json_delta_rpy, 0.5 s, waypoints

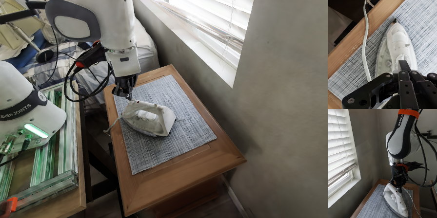R 302 -44 159, -14 15 -98, 73 68 0, 0. Camera 309 -493 542, 16 64 -75, 91 -39 -14

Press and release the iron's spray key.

{"arm": {"position": {"x": 1.0, "y": 7.5, "z": -13.2}, "rotation": {"roll": 0.0, "pitch": 0.0, "yaw": 0.4}}}
